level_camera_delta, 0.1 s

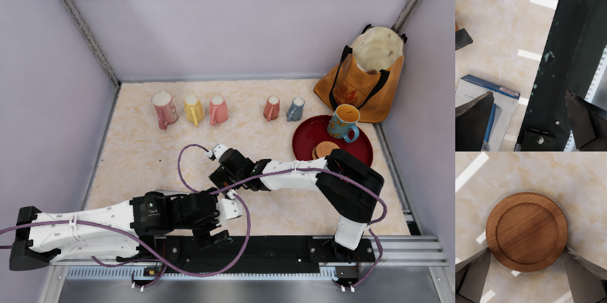R -25 837 347, -45 79 42, 68 0 74, 86. L -67 732 167, 58 80 16, 26 1 -96, 86. Camera 855, -3 87 49, 100 4 0

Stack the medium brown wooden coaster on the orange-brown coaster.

R503503502499499499459 L500500500500500500501
